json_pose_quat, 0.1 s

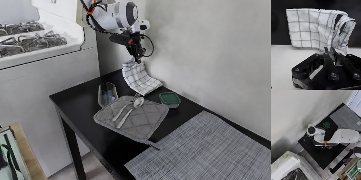R 711 235 121, 22 -6 -97, 0 100 -6, 9. Camera 111 -406 510, 56 62 -55, 75 -66 2
{"arm": {"position": [0.711, 0.235, 0.121], "rotation": [0.113, -0.003, 0.993, -0.032], "gripper": 0.009}}

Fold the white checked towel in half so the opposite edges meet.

{"arm": {"position": [0.699, 0.209, 0.134], "rotation": [0.103, -0.010, 0.994, 0.018], "gripper": 0.000}}
